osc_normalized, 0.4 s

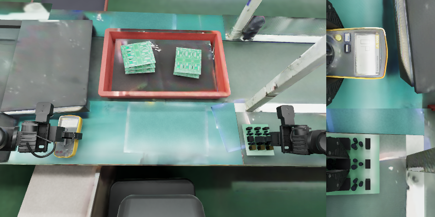R 325 -489 46, 18 1 -98, 1 -100 -1, 22. L 330 378 45, 14 0 -99, 0 -100 0, 86. Camera 165 7 869, 35 -5 -94, 0 -100 5

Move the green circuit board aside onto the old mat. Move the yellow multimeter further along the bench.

[-0.007, -0.024, -0.045, 0.000, 0.000, 0.000, 1.00, -0.004, 0.023, -0.046, 0.002, -0.001, 0.007, 0.17]
